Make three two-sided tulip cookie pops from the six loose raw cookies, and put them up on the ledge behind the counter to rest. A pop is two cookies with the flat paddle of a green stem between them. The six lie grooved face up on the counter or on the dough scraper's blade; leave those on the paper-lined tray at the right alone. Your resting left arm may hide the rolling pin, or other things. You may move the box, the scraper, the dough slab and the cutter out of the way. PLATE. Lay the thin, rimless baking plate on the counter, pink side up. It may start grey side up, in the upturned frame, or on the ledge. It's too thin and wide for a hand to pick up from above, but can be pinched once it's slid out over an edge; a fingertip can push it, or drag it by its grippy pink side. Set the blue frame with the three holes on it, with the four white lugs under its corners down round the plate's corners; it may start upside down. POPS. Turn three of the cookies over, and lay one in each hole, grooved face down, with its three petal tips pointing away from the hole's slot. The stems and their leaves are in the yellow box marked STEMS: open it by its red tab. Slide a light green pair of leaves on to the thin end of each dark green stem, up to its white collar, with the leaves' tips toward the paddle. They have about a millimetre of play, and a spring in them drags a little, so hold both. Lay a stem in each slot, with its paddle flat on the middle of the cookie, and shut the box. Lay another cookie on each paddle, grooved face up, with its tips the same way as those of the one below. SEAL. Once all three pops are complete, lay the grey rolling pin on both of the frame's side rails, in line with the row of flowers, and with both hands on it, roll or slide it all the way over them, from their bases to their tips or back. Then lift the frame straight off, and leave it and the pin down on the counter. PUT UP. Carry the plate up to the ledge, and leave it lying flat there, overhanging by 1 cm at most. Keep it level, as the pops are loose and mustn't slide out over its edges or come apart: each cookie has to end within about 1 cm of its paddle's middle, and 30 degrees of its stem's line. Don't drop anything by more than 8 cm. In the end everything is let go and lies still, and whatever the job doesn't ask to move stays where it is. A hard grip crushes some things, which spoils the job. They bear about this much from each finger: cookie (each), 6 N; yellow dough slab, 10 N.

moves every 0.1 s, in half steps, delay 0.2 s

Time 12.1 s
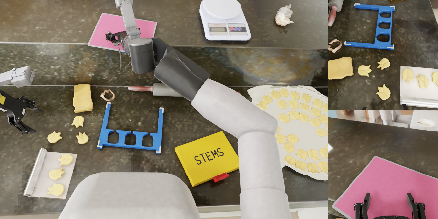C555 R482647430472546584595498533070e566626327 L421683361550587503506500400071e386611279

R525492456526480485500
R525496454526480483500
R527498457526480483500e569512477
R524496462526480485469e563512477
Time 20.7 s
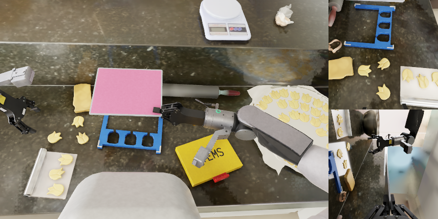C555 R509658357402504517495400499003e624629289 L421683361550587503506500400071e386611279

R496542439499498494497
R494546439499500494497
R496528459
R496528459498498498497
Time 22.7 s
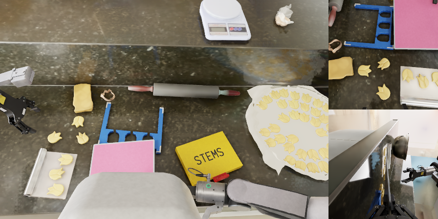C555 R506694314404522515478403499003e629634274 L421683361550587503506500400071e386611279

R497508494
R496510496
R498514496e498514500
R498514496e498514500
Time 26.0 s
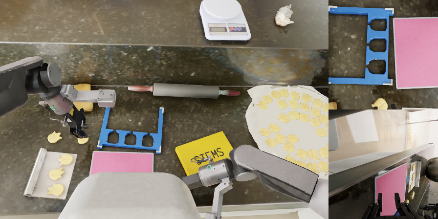C555 R516697313419557490442418503025e629631275 L459693358524597501500501400026e398604294

R525482529474524495500 L543512493499504508500
R525484529474524495500 L543510493499504506500
R523484529476524497500 L543512497499502506500
R523484529474526497500 L541512494499502508500
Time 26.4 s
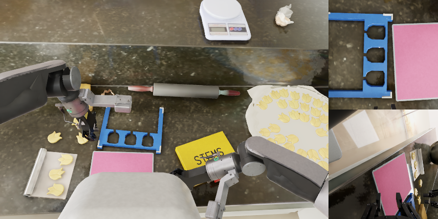C555 R520694317419558492443423528029e630630273 L467695358518598501498501400026e404603299

R523484529474526495500 L543512495499502508500
R523482527474524495500 L543510497501502508500
R523480527474524497500 L541512496501502508500
R525482529474524497500 L543512497499504508500
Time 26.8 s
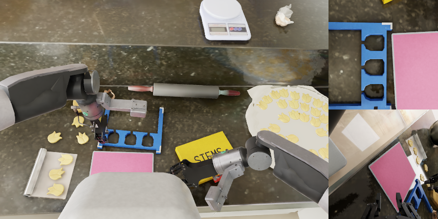C555 R525691321419559494448433553029e630629270 L475697357513599500497501400026e410603304

R525482529474524495500 L543512497499502508500
R523482529474526495500 L543510497499502508500e537514526
R523480529476526497500 L541510494499502508500e538514524
R523482527476524497500 L543512495499502506500
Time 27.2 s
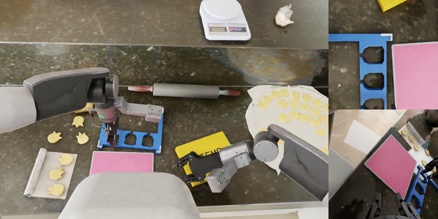C555 R529689326420560495457448574029e631629269 L482700356507600500496501400026e418603310

R523482527474524497500 L543512497499502508500
R523482527474524497500 L543512497499502508500
R525482529474524495500 L526506497
R523480529474524495500 L510502497
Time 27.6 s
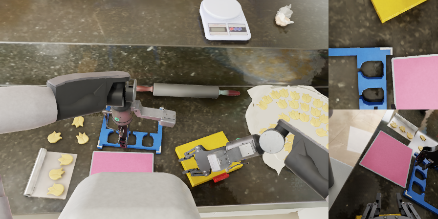C555 R534686330421561497470466589029e631628268 L490702356501600500495500400026e426605314

R519480526476522497500
R516484522482518498500
R514488518486516499500 Le508486499
R509490511492508499500 Le508484497
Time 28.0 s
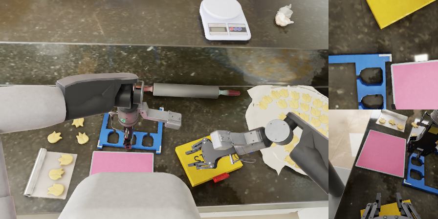C555 R538683334422562497484484598029e631628268 L493702355500600500494500400026e429605315

R507490511494508499500 L496500504
R507490513490510499500
R509488513490510499500
R511488513490510499500
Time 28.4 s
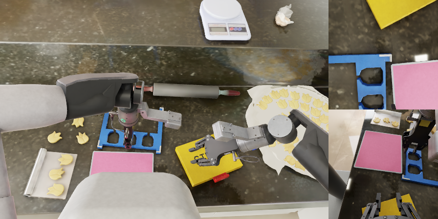C555 R540682336422563498491493599029e631628269 L493702355500600500494500400026e430604315

R509490511492510499500
R503492508496506500500
R501494506 Le506488499
R500494504 Le506490499
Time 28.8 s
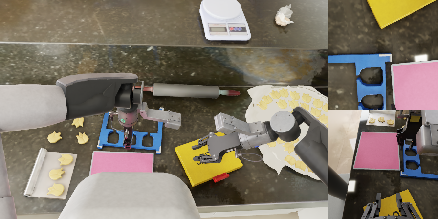C555 R542681338423564498498500600029e631628269 L493702355500600500494500400026e430604315

R500496504
R500496502
R500496502
R500496502
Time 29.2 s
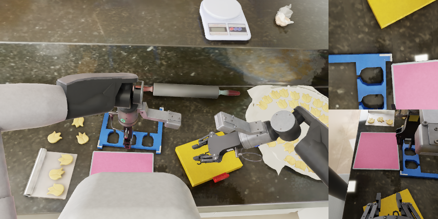C555 R542681338423564498498501600029e631628269 L492702355500600500494500400026e431603314

hold
hold
hold
hold
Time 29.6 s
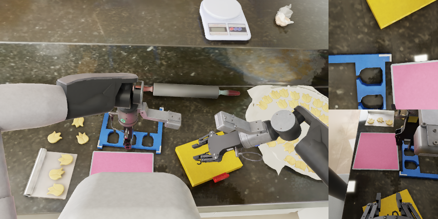C555 R542681338423564499498500600029e631628269 L493702355500600500494500400026e431603315

L502504500500500500487
L502510500500500500487
L500514500500500500492
L500516498
L500516498
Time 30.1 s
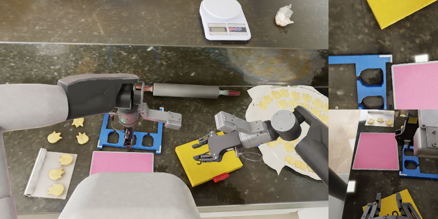C555 R542681338423563499498500600029e631628269 L493703355500600500494500400015e431603315

L500516498
L498516498
L498516500
L498514500e508498501
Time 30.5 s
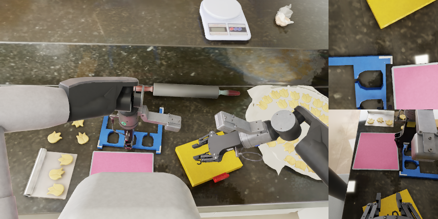C555 R542681338423563499498500600029e631628269 L493706355500600500494500400014e431605315

L500512500e508496501
L498508502
L500508502
L500510500
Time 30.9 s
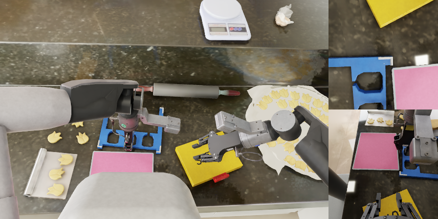C555 R542681338423563499498500600029e631628269 L493708355500600500494500400014e432605316

L500510498
L498508498
L498508500
L500500500
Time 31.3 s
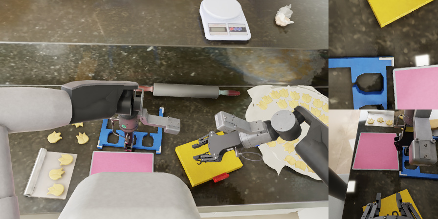C555 R542681338423563499498500600029e631628269 L493710355500600500494500400014e432606316

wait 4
L498500498
L498500498500502500486
L498500498500502500486
L498500500500500500494
L498500500500500500495
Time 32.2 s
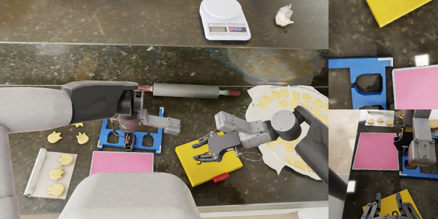C555 R542681338423563499498500600029e631628269 L493710355500600500493500400006e432605316

L500500500500500500495
L500500500500500500495
L500472500
L500444500
R496498502500500502500 L499438508509506493495
R494496503499498506500 L497450508513510487495
R489494505499498510500 L489468505518516482495
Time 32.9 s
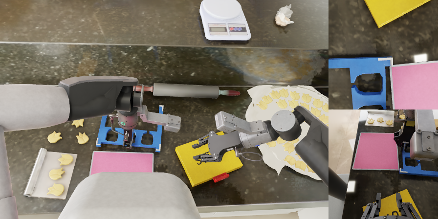C555 R542680338423563499498500600029e631628269 L493704355500600500493500400006e430602314

R487494507499500514500 L489478505522520478495
R485496506499500514500 L486484500521520476495
R485498504499500514500 L486484500521522476495
R483496504498498516500 L485486504523520476495
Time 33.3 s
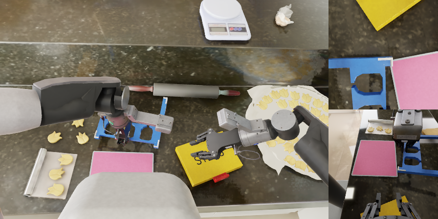C555 R539678340418557498498499600029e631628270 L491698356514598513482515403006e418600308

R485498504496498516500 L487486505523520476495
R485498506496500516500 L487488505520520478495
R485498506499500514500 L487488505520520478495
R485498506499498514500 L489488507521518476495
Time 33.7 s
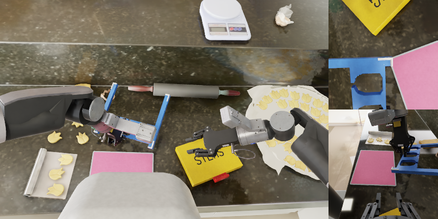C555 R536676341412547498497499600029e630628272 L489695357533591525471535411006e404603299

R485496504498498516500 L491490507521518476495
R485498504496498516500 L491492509520520478495e456544463
R485498504497500514500 L493494509520520478495e461548466
R485498506499500514500 L495494513521518476495
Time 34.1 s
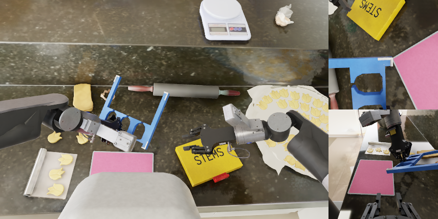C555 R533673342407536497496499600029e629629275 L487692359551580532465554423006e395608291

R485496506498498516500 L495494513521518476495
R485498506496498516500 L495498513521518476495
R483500504497498514500 L495502513521518476495
R483500504499500514500 L497506514520520478495
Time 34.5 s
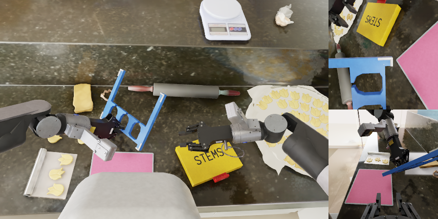C555 R530671344403525496496499600029e628630278 L487690361569564535465571439006e389616286

R485498504498500516500 L497508514518520478495
R485498504496498516500 L500506514518518478495
R485498504496498516500 L502504516520518478495
R479498504499498514500 L504500515520520478495
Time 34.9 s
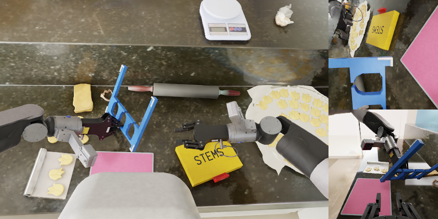C555 R527669345401514496496499600029e627632282 L487689364583546532470585456006e389621287

R475500503499498512500 L504500515520520478495
R466500502499498510500 L506498515520520478495e525552531
R458500501499500508500 L508496515520520478495e531556531
R446500498499500506500 L510494517521520476495
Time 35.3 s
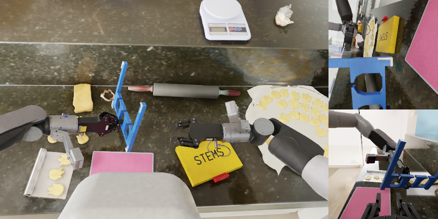C555 R522668347400504495495500600029e625634286 L488689366593527524479594475006e393629293

R438500493499498506500 L510494517521520476495
R435500491 L510496515518518478495
R441502492 L509496513516514482495
R451502491e486518517 L509496513514512485495
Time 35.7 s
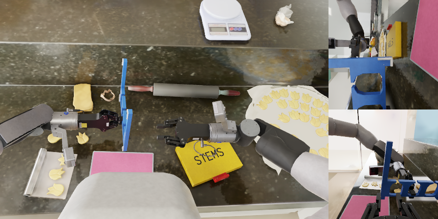C555 R512667347400500496496499600029e622636291 L489687368599509512492599492006e400639300

R473502493e493516507 L505496509507506493495
R476502495 L505500507
R476504497 L502498502
R473502493
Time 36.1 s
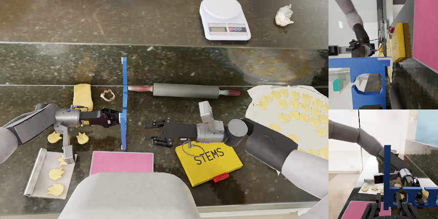C555 R504667346400499495495499600029e620639294 L490686370600501506499600500006e407644304

R478502496 L502496500
R482502496 L502496500
R484502496
R484502496
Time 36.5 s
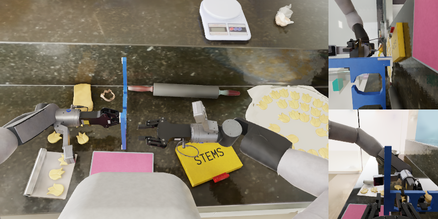C555 R500667346400499495495499600029e618639296 L490686370600501506499600500006e407644304

R484502496
R486502497
R492502497
R496502498
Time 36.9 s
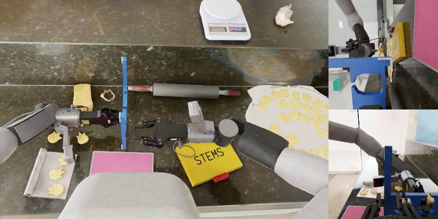C555 R497667346400499495495499600029e617640297 L490686370600500506500600500006e407644304

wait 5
R488502499500500498500
R478502500
R472498497500500498500
R476498497
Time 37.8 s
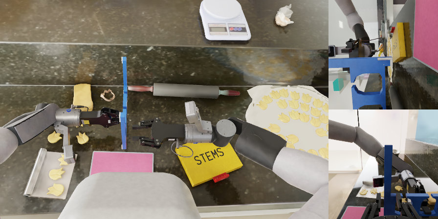C555 R495668346400500495495500600029e617640298 L490686370600500506500600500006e407644304

R482498496
R490498499
R490498499
R488500499
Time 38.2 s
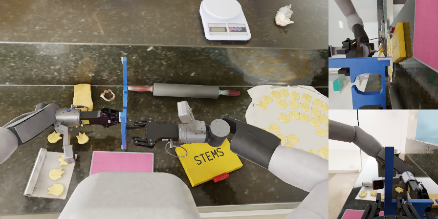C555 R491668346400501495495500600029e615640300 L490686370600500506500600500006e407644304

R490500499
R490500499
R488500499
R492500499
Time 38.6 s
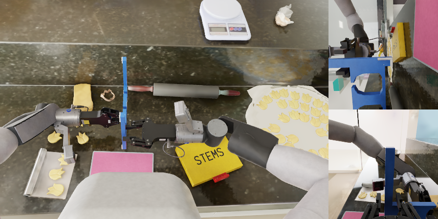C555 R489667345400501495495500600029e614641301 L490686370600500506500600500006e407644304

R496500498500500498471
R500500500500500498471
R500498500502500500482
R502500500500500500486
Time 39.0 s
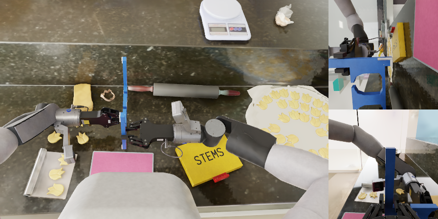C555 R487668345400501495495500600016e613641302 L490686370600500506500600500006e407644304

R502500500500500500486
R502500500500500500486
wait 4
L498502500500500500530
L500502500500500500530
L500502500500500500524
L500502500500500500506
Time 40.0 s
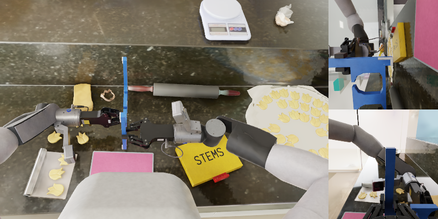C555 R488668345400501495495499600015e614641302 L490686370600500506500600500020e407644304

hold
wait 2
L470500497
L440500496
L439502502
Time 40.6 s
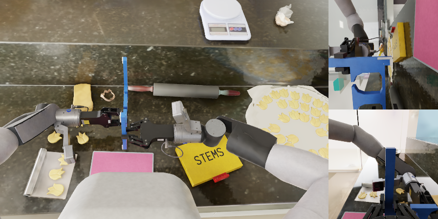C555 R488668345400501495495499600015e614641302 L490686370600499505501600500034e407644304

R505504494505494494490 L452498497489490509500
R507510489511490491490 L455494489476482516500
R516518486518486484490 L448486482474480517500
R520524480520480480490 L450486479474482517500
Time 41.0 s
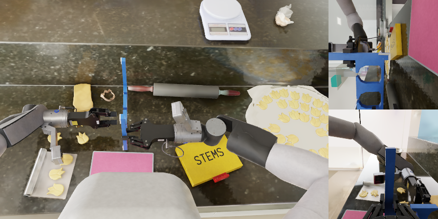C555 R488668344400504493493497600015e614640302 L480687369599504510496600494034e402641300

R524522482522480478490 L452486479474482517500
R524524482522480478490 L452486479474480517500
R524522480522478478490 L456488477474480519500
R524522482522478478490 L460490476474482519500
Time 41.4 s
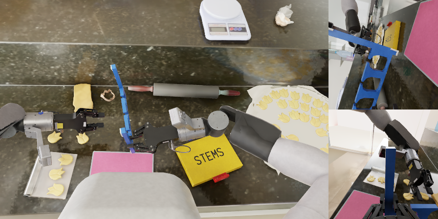C555 R492673340404520480477484596015e614637303 L470685366596520522486595473034e390631288

R520516484522478478490 L468490476476482518536
R520516484523478476490 L475494475476480518536
R520512486524478478490 L483496470474480517525
R520512484524478478490 L487496468474480515507e479504435
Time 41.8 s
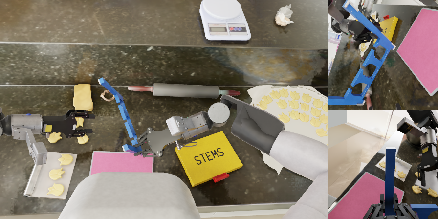C555 R497678335413538470459474587015e613633304 L463685362588538529478585453055e384623277

R520510484522478478490 L493498467476482516500e482514440
R520510484522478478490 L495498469476480516500
R518512486522478478490 L497500468474482515500
R516512486522478478490 L497498468476482516500
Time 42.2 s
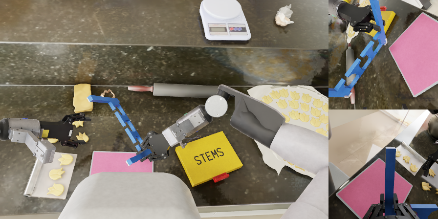C555 R502681332426557465441469575015e612628306 L460687356577556532476571434070e380622266

R516514486522478478490 L495500467476480518500
R516514486522478478490 L497498468474480517500
R515516488523476476490 L497498470474482515500
R513516487525476476490 L497500470476482516500
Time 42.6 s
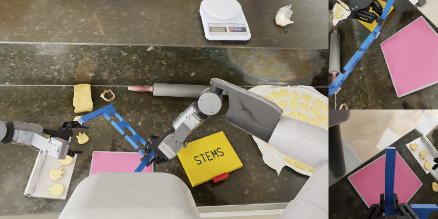C555 R505684330441573466426468559015e609624308 L458689349563571530479553418070e379622260

R511518487524478478490 L497502470476482518500
R512518485522478478490e474456513 L499502468474482517500
R510522485523476476490e468450515 L499502468474482517500
R511522487525476476490 L497504468474482517500
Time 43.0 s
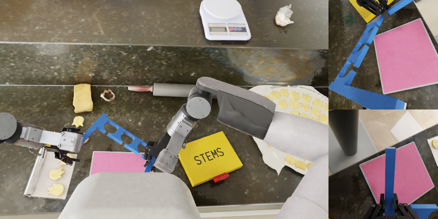C555 R508688328459587471413472541015e605619311 L456690343550584523486534407070e379620260

R507522487522478478490 L497504468474484517500
R506524485520478478490e458454516 L497504470476484518500e509490533
R503514488514486485490e465454508 L500500482487490511500e506498521
R505512492514488485490 L504502482487492509500
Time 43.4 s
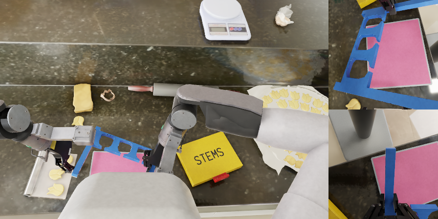C555 R510693326477596481404482522015e599611314 L455692336536593512497514401070e381617265

R504516496514488485490 L498504478483490510500
R503516490511486487490 L498502482485490510500
R505510494509490491490e470464501 L499500490491492507500
R503510494509492491490e466456498 L502498496
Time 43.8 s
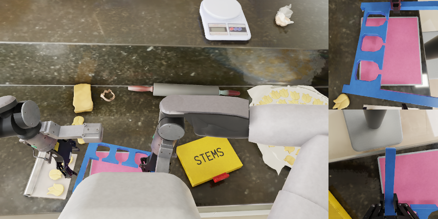C555 R511696324488599489401490512015e593605316 L454693332528596504504503400070e382615269

R506512497511490489490
R505514494511488487490
R505514492511490489490
R503508494507492493490e468470499
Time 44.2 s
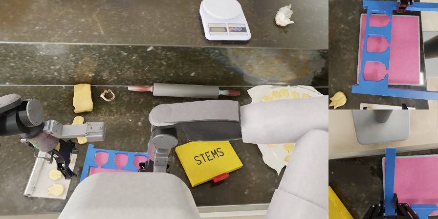C555 R511698323495600496400496504015e587599316 L454693331525597502506501400070e383614271

R502504496e478474496
R504500502
hold
hold
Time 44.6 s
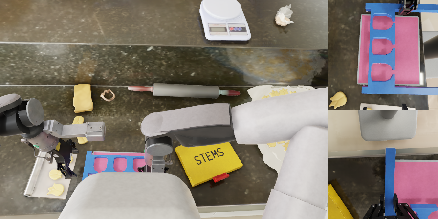C555 R512699322500600499400500499015e582595316 L454692331525597502506501400070e383614271

hold
R502516514
R503528525502502500490
R504524519
R503520512
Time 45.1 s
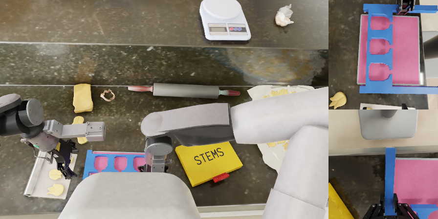C555 R512701324500600500400500499015e582596316 L454692331525597502506501400070e383614271

R502520516e489502505
R502522514e489502505
R502516514502500498490
R501510508
